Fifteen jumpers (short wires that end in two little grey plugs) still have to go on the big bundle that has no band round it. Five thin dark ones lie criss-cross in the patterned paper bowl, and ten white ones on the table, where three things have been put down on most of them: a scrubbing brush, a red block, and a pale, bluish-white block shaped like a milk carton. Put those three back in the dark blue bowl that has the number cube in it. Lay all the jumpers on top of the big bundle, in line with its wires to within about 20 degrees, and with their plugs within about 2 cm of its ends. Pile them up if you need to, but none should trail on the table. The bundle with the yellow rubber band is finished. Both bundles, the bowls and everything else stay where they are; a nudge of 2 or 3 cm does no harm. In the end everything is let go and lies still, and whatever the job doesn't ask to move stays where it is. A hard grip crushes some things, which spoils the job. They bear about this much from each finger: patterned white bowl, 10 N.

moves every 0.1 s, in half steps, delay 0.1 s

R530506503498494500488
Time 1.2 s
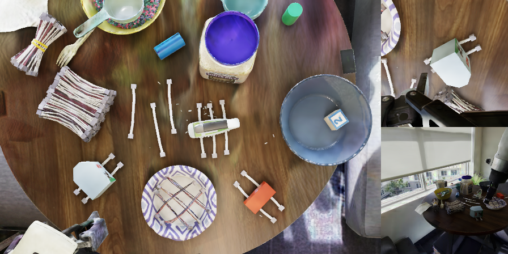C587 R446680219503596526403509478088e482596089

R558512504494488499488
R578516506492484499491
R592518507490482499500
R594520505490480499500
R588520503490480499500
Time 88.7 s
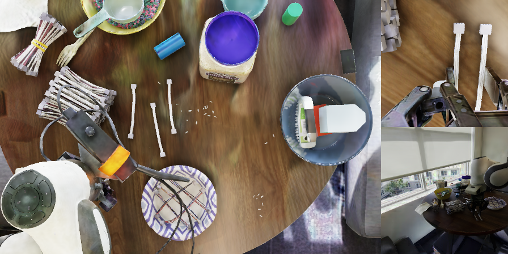C587 R448712235500600501573501431032e483602128

R498504498498500500473
R498504496498500500484
R498504496498500500492
R498504496498500500492
R498504496498500500492
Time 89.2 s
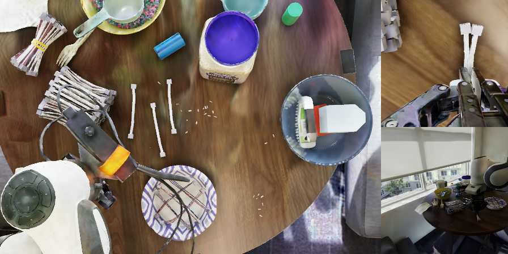C587 R448712235500600501573501431008e483602128

R498504496
R498504496
R498504496
R498504496
R498470496
R498434496
R498400498
R498370498
R498390496
R499422492
R499456492
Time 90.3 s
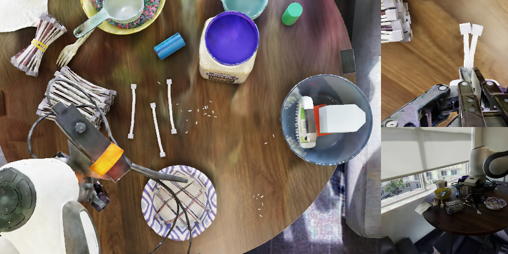C587 R448699236501600501572499431008e482600125

R499478492
R497484494
R497484494
R498482496
R500484496
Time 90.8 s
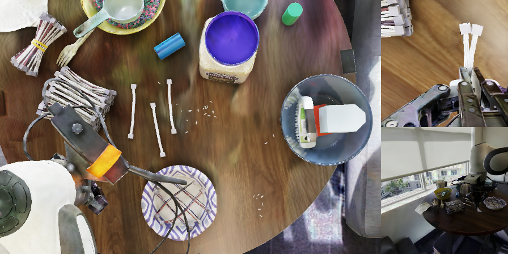C587 R448697235501600500572500431008e482600124

R502488498
R504492498
R504498498
R504502500
R502504500
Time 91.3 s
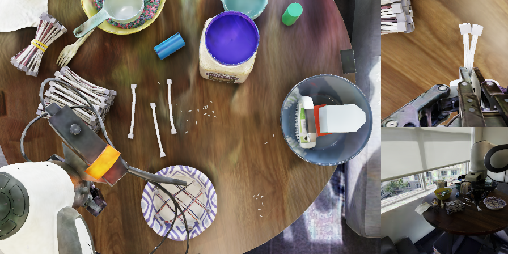C587 R448695235500600500573500431008e482600123

R502504500
hold
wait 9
R495498514502516500492
R489496527502532500492
R482496538502546500492
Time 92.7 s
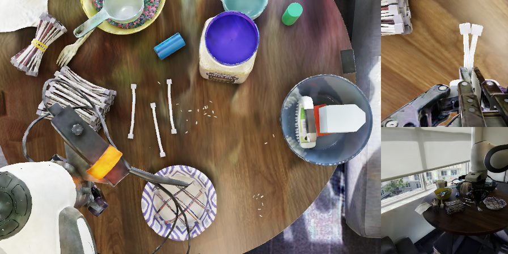C587 R448695235500600500572500431008e482600123

R477494550502554500492
R474494556500558500492
R476494558500558498492
R478494558498558496492
R478494556498558496492
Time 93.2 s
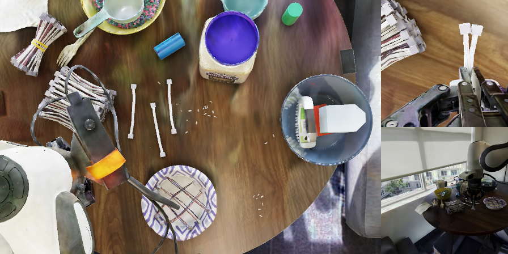C587 R446694241498600501546502411008e482602128

R478494556498560496492
R479494554498560496492
R479492554498560496492
R479492554498558496492
R480492556499558494492
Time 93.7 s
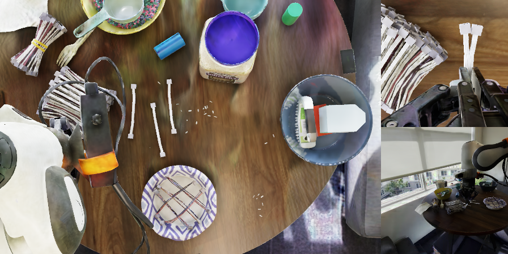C587 R443693248498600501516501401008e482605135

R480494556499560494492
R480494556499560494492
R480496556498560496492
R480498556499560494492
R480500558499560494492
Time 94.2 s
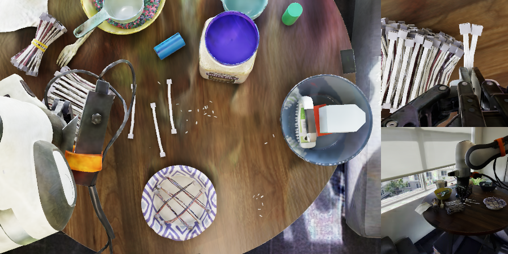C587 R439692256498600500478500402008e480610143

R481510552499546494492
R483520547499530494492
R488524539501518494492
R491524533501514494492
R493520529501512494492
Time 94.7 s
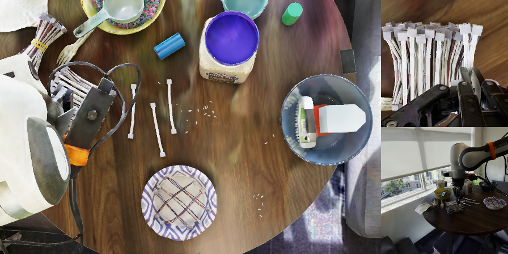C587 R436694262498600500458499409008e478615149

R493516527501510494492
R493514527501508494492
R493514525501508492492
R494512523501508492492
R496510518501508492492
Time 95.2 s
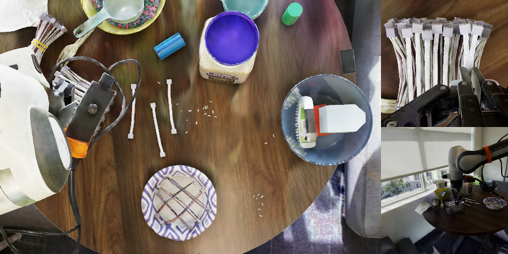C587 R436697265497600499456498410008e478617152

R497506514501506494492
R499502510501506494492
R501500510501506494492
R499500508501506492492
R499500508501506492492
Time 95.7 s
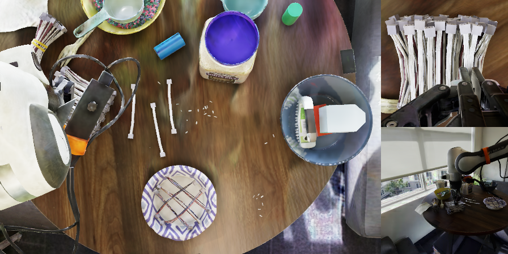C587 R435698266498600499455499410008e477619154

R497502506501504494492
R497502506
R502502504
R504500502
hold
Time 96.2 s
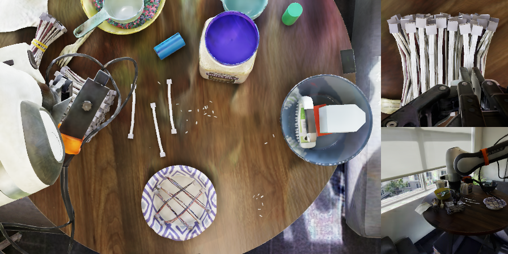C587 R435698267501600500454500411008e476620155

hold
hold
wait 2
R498500498500500500514
R500500498500500500509
R500500498500500500509
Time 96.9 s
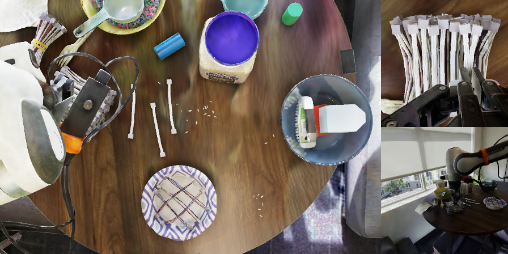C587 R435698267501600500453500412014e476620155

hold
hold
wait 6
R519472496500504500500
R539444494500508500500
R549444493500524500500
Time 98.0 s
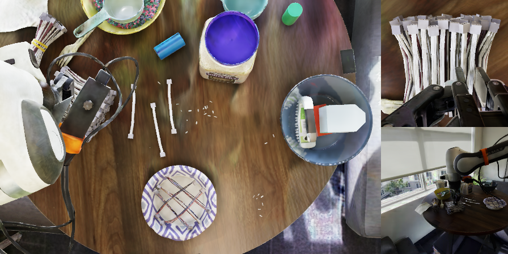C587 R436697267501600500453500412018e476620154

R553454493502538502500
R549476493500548502500
R541496490500554504500
R537508488498556504500
R538510486500556504500
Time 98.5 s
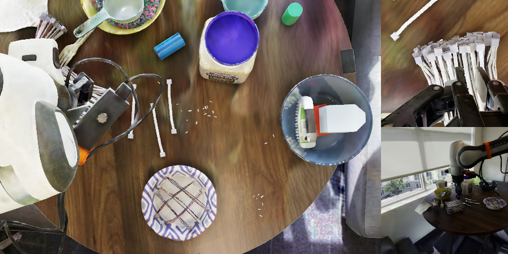C587 R445691267502600500433502426018e478617152

R537508488500556504500
R537506490502556504500
R535506491503558506500
R535506493503558506500
R535508493503558506500
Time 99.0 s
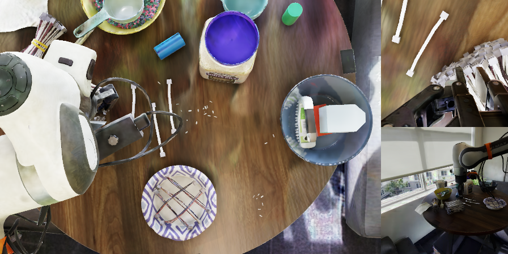C587 R452693266503600498411502454018e479615150

R535508493504558504500
R533512493504556504500
R531514493506556505500
R535528493506552505500
R539540494505548507500
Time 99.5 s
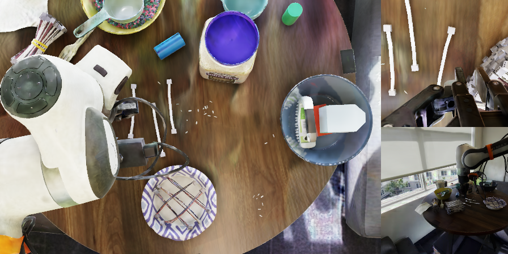C587 R459695265503600498401503487018e481614149

R529534493503532506500
R519540494503520506500
R509538495503510506500
R502540496504506504500
R500538498504504504500
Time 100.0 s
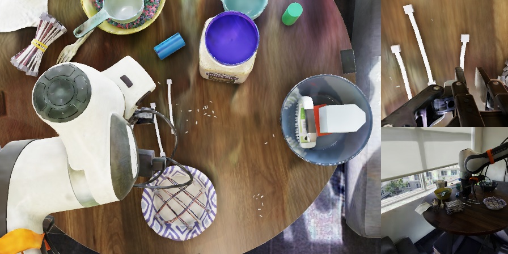C587 R465701264503600498400503503018e482614148

R502532500504502504500
R502528504504502504500
R502524504504502504500
R501524506506502505500
R501526508506502505500
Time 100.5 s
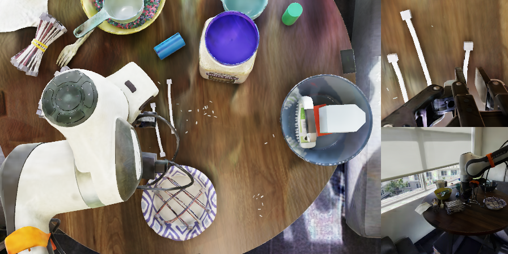C587 R465707263503600498400503504018e482614148

R501526508504502504500
R501520508504502504500
R501514508504502504500
R501510510504502504500
R499508510504502504500
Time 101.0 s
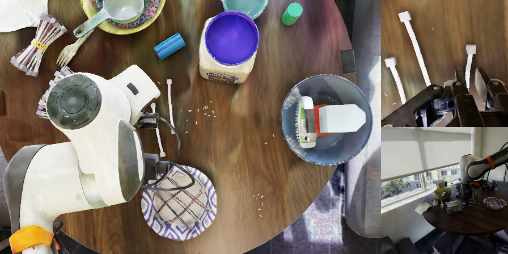C587 R465709263503600498400503504018e482614149

R499508510504502504500
R499508510504502504500
R499506508
R499506506
R498502504
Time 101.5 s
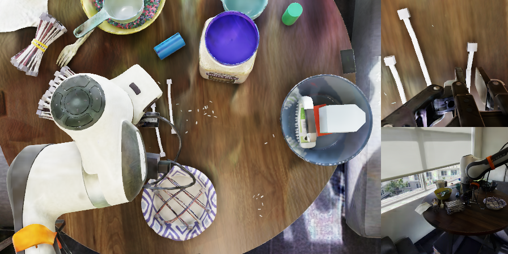C587 R466710264501600499400502505018e482614149

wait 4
R498502500500496500500
R498506502500494500500
R498510502500494500500
R498512500
R498514500
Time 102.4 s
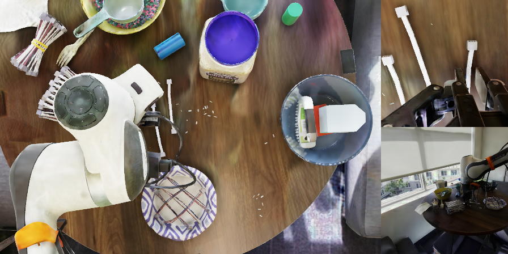C587 R465711264501600500400501505018e482614149

R498514500
R498514500
R498512498
R498516498
R498518498
R498522498
R498524498
R498528498
R498532498
R498538498
R500500500500500500500
hold
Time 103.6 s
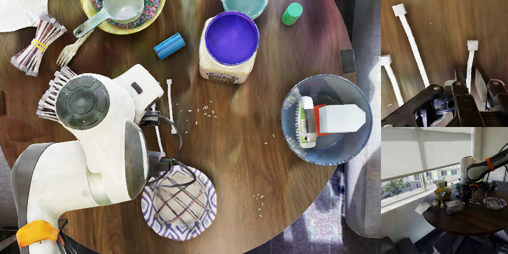C587 R465712265500600500400500505018e482614149

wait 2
R500502500500500500494
R500502500500500500494
R500504500500500500484
R500502500500500500488
R500502500500500500492
hold
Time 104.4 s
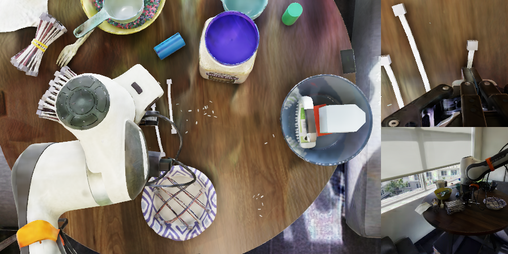C587 R465712265500600500400500505004e482614149

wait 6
R500468500
R500432500
R500398500
R501372494
R499394488
R497428486
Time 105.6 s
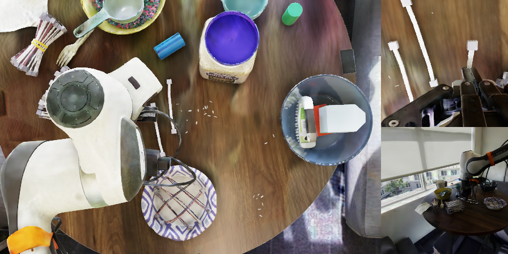C587 R466704266500600502400500505004e482613148

R497464486
R497486488494498499497
R497492488494498499497
R499490494
R498490498
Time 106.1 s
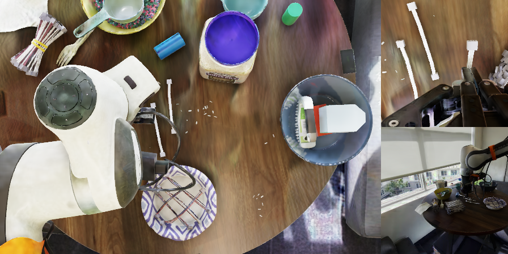C587 R465696265501600501400501505004e482612146

R500492500
hold
hold
hold
hold
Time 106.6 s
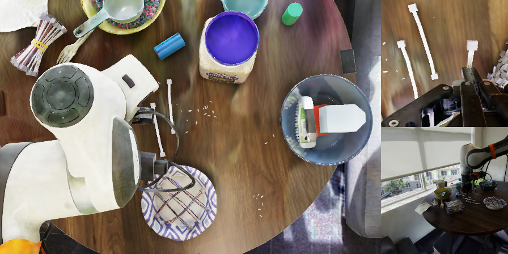C587 R465695264501600500400501505004e482612146

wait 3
R488500501500484500497
R476498500500470500497
R466496499500458500497
R462494498500452500497
R462492498500448500497
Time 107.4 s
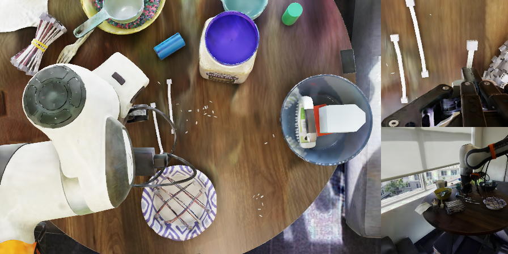C587 R462695264500600500400500490004e482612146

R466492499500446500497
R468492499500446498497
R468494499500446498497
R470494499500448498497
R470494501500448496497
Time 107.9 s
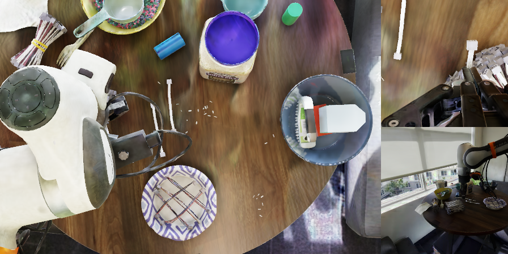C587 R454693263498600499410498457004e481612147

R472494501502446496497
R472492501502446496497
R472494501502446496497
R472494501502446496497
R472496503502446496497
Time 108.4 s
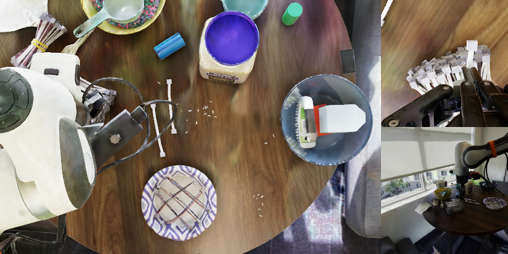C587 R446692262498600499429498430004e480613147

R472500503502446496497
R476510504503460494497
R480518504501474494497
R485522505501486494497
R489522507502492496497
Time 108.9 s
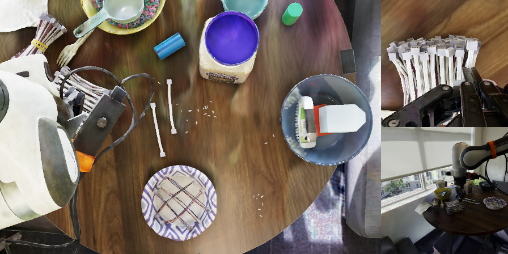C587 R440693261498600498450498414004e479614148

R491518507502494496497
R491516509504496496497
R489514509506496497497
R487516511507496495497
R491512511507496495497
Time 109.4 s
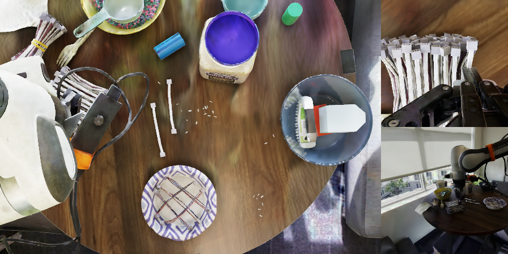C587 R438697260498600496452496412004e479615149

R493510511507496495497
R497506514508498497497
R499504514508498497497
R499502514508498497497
R501502512506498497497
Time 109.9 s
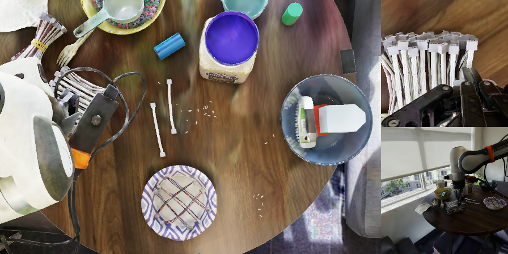C587 R437698260498600497453496412004e478615150

R499504508506500497497
R500504504
hold
hold
hold
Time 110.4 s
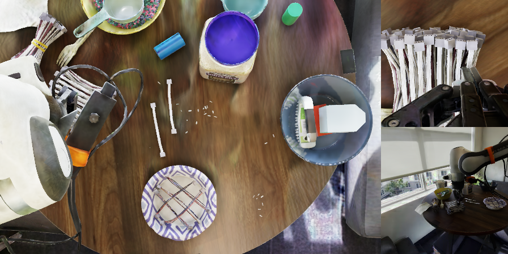C587 R437698262500600500454499411004e478615150

R502498496
R502496498
R502496498
R502496498
R502496498
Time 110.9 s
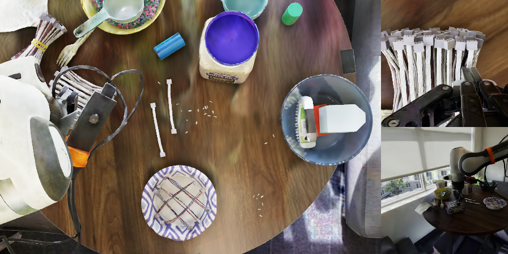C587 R437698262500600500454500411004e478615150

R502496498
R502496498
R502498496
hold
hold
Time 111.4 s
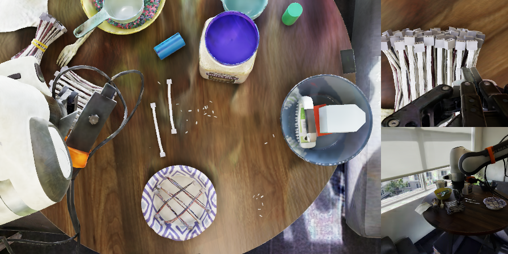C587 R437698262500600500453500412004e478615150

hold
hold
hold
hold
R500500502500500500514
R500500502500500500510
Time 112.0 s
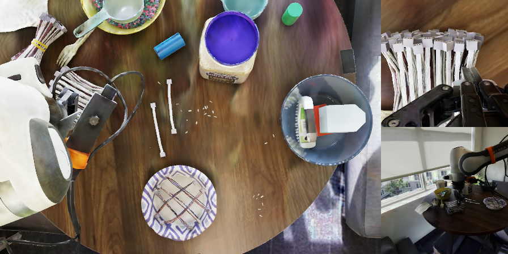C587 R437698261500600500453500412004e478615149

R500500502500500500508
hold
hold
hold
hold
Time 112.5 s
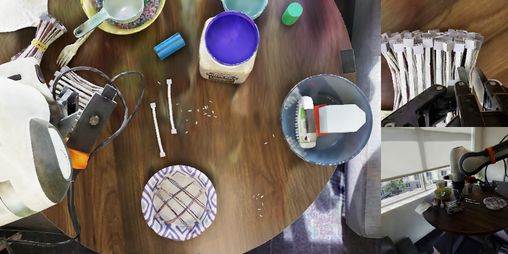C587 R437698261500600500453500412013e478615149

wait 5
R522474506500502500507
R543448510500504500507
R563452512498518500500
R573468509498532502500
R576492507496544504500
R572512505496550504500
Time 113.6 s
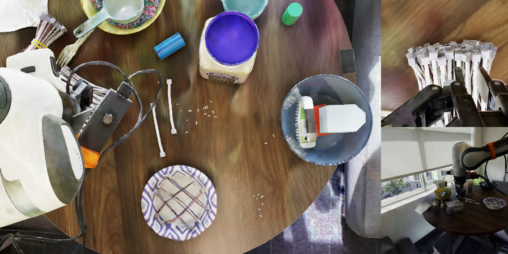C587 R445692264502600502447502415021e479614148

R568522505493554505500
R564524504495554506500
R560526504495554506500
R560528508497554506500
R559530510497554508500
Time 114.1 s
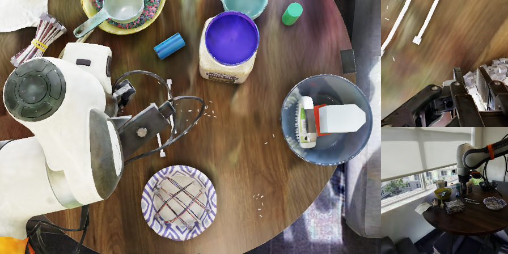C587 R460694267503600501423503437020e482614149

R559532514499554508500
R561532516499554508500
R561534518499554506500
R559536518499554506500
R555536517501554506500
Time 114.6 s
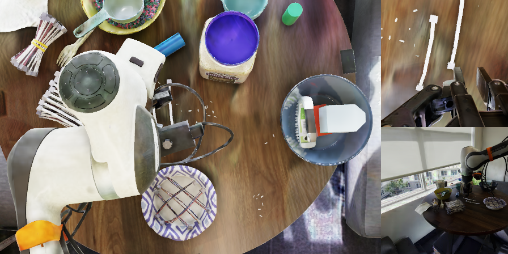C587 R474698269503600500405502470020e485615150

R535530513501540506500
R523536512501524508500
R513540509499512508500
R509544507499506506500
R509542507499504506500
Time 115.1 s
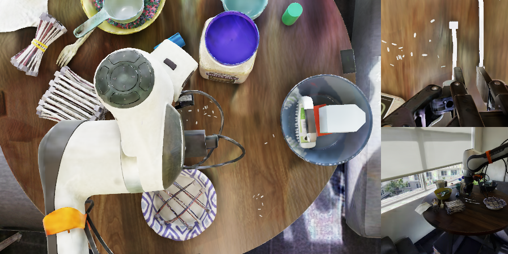C587 R482702270502600500401502489020e487616152

R506538505499504506500
R506534505499502506500
R506530505499502506500
R506530505499502506500
R506530505499502506500
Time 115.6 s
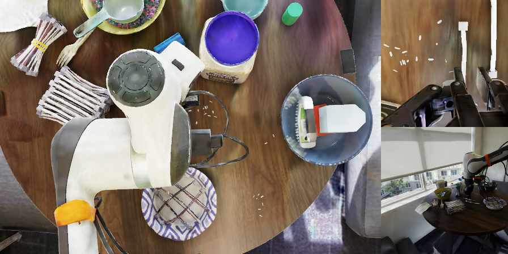C587 R485707271502600500401502490020e487617153

R502526504499500506500
R500522504499500506500
R496518502499500506500
R496514502499500506500
R496512502499500506500
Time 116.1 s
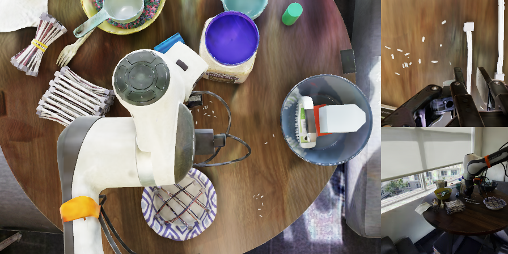C587 R486709271502600500400502491020e488618154

R496512502499500506500
R496512502
R496510502
R496506502
R494500501
R496498500
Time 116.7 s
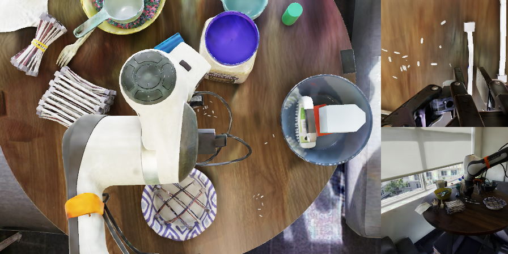C587 R486711272500600499400500492020e488619154

R496496500
hold
hold
hold
hold
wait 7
